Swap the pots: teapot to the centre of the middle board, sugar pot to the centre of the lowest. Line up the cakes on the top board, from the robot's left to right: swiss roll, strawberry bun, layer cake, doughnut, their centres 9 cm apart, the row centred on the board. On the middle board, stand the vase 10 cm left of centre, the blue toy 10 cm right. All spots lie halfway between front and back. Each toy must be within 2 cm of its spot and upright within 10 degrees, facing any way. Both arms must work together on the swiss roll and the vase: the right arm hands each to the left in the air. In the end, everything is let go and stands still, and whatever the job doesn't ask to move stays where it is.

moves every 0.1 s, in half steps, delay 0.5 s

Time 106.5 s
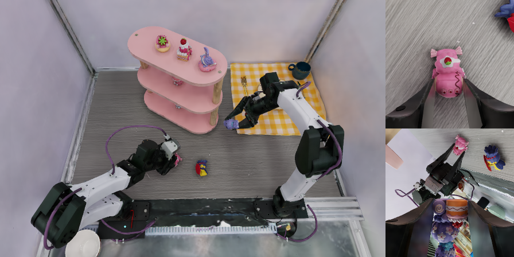C560 R531695369425566500554561442040 L475734346561563548561501421035

hold
hold
L502498499500500500524
L502498499500500500524
L502498499500500500523
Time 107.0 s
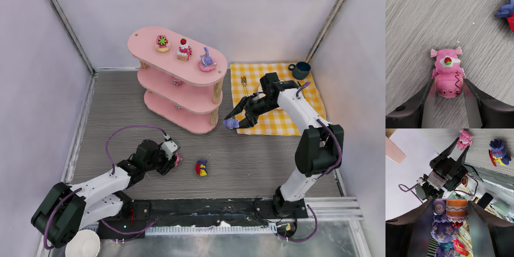C560 R531694368423564499552562442040 L475734346561563548561501421035

L506496501
L507494503
L507494503
L505494504
L505494504
L505494504
L505494504
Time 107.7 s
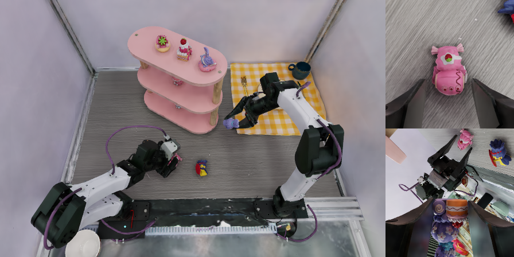C560 R531694368423564499552562442040 L474735346559564548562501422057

L505494504
L505494504
L504496502
L503496501
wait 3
L493478493500502500508
L483456485500502500508
L480426477504504499506
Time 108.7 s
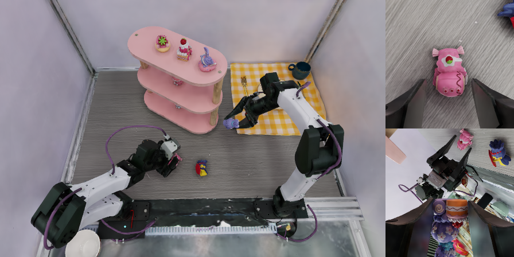C560 R531694368424564500553562442040 L474734346560563549562501422057

L479412473506506498500
L505426479515512497500
L529448490521516498500
L554464502528518498500
L571458515537518494500
L577440532547514488500
L580426540555512482500
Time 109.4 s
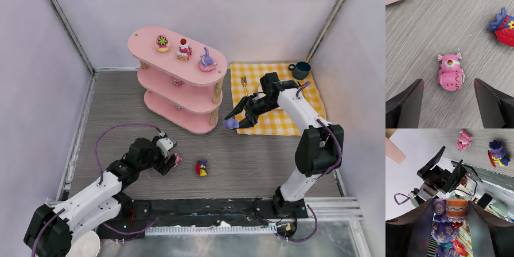C560 R531694368424564500553562442040 L474716346566552555561506421065

L581422542559510480500
L583418538560510479500
L583416534560508479500
L581416530559508477500
L578410527561508476500
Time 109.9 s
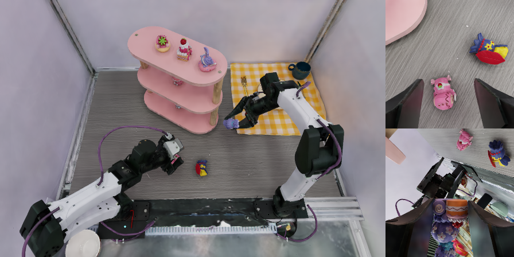C560 R531694368424564500553562442040 L486711346574541553551517415065

L580402526563508472500
L581394523565506471500
L584386518565508468500
L582382515564506466500
L577382511564506466500
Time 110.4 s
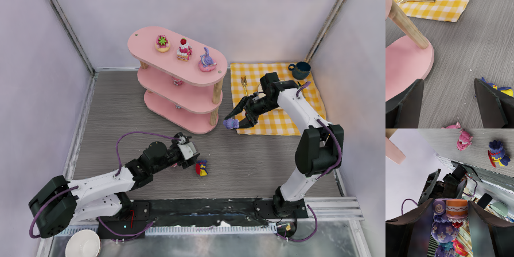C560 R531694368424564500553562442040 L503703350583518553544537418065

L549406505550502474500
L524430500534500479500
L503452498520500487500
L501466497513500491500
L502482499508500497500
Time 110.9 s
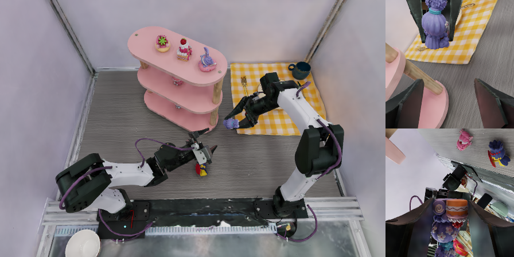C560 R531694368424564500553562442040 L519692353588491547544556429065

L502488499
L502492499
L503496498
L503498498
hold
